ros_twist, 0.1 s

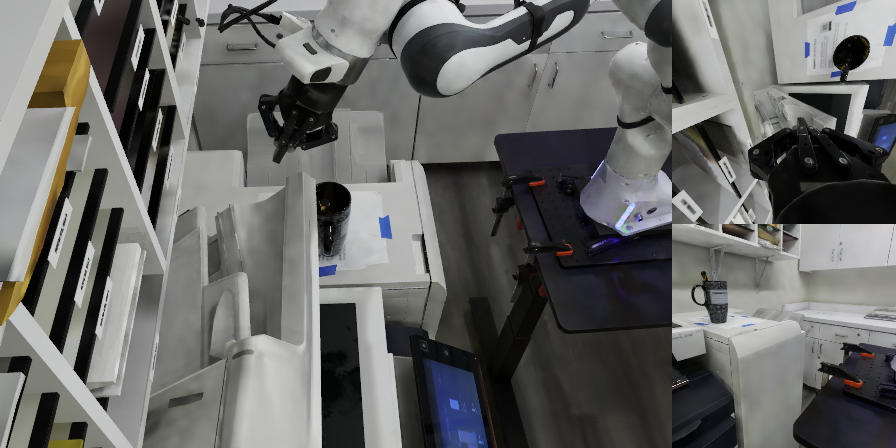R 755 185 372, 46 6 -89, -88 17 -44, 0. Camera 746 868 1055, -7 -62 -78, -99 11 0

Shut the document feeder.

twist: {linear: {x: 0.005, y: 0.144, z: -0.012}, angular: {x: -0.23, y: -0.10, z: 0.10}}
gripper: {position: 0.000}
